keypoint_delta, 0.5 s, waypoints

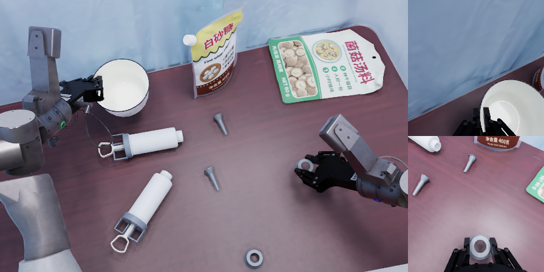R 207 796 312, -54 71 45, 64 0 76, 30. L -219 720 468, 26 56 79, 97 -15 -21, 7. Camera 846, 0 90 43, 100 0 0

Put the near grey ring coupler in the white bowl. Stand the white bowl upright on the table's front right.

R519472509520492538483492490 L563491474516495495529494497
